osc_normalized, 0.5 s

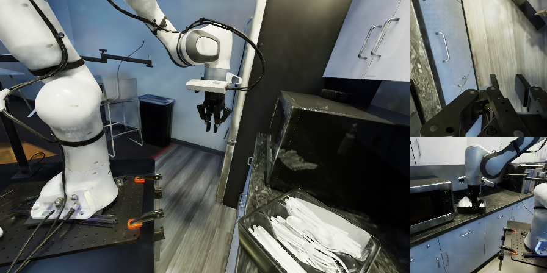R 411 47 210, 3 -10 -99, -70 71 -9, 27. Camera 190 -509 431, 31 87 -39, 95 -28 12

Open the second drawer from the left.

[0.122, -0.108, -0.334, -0.142, -0.098, 0.133, 0.39]
